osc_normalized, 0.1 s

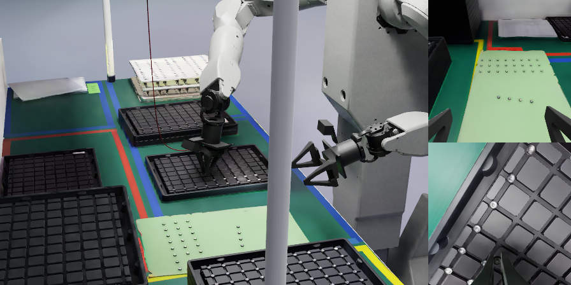R 484 -82 51, 16 11 -98, 58 -81 0, 7. L 334 270 190, 95 -2 -32, -2 -100 0, 89. Camera 916 1650 891, -23 -89 -39, -97 25 0

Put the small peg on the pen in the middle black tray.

[0.001, 0.000, 0.002, 0.000, 0.000, 0.000, 0.94, 0.000, 0.000, 0.000, 0.000, 0.000, 0.000, -0.98]
